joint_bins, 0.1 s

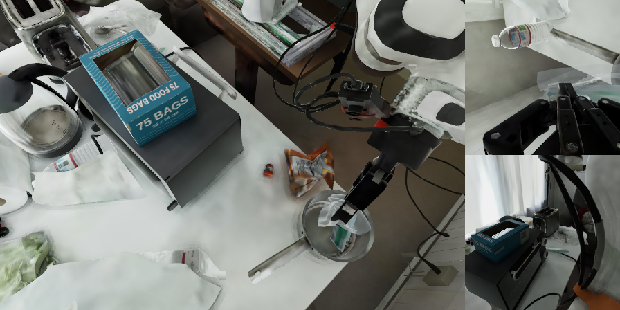R joints 57 40 8 -80 -73 135 16, 471 700 231, 77 17 -61, -62 -3 -79, 4. Camera 663 662 623, -29 -35 -89, -78 62 1

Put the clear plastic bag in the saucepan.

129 131 127 130 127 128 131 0
